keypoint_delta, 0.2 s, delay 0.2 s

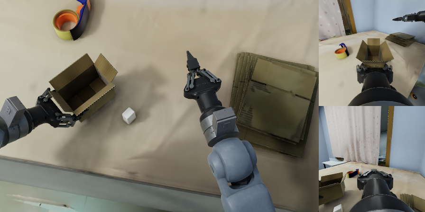R 71 933 481, -30 13 95, 95 0 30, 0. L -226 1093 419, 62 58 53, 65 0 -76, 79. Camera 1167, 0 94 35, 100 0 0

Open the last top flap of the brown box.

L496515500489501511508503486
